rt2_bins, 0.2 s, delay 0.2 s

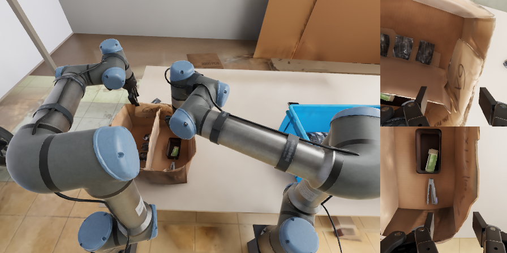R 367 70 304, 0 0 -100, 1 -100 0, 48. L 582 318 290, 15 -10 -98, 97 21 12, 62. Camera -122 42 917, 65 0 -76, 3 -100 3

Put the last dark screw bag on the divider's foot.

0 137 90 133 128 128 128 116 172 123 128 126 134 168 57
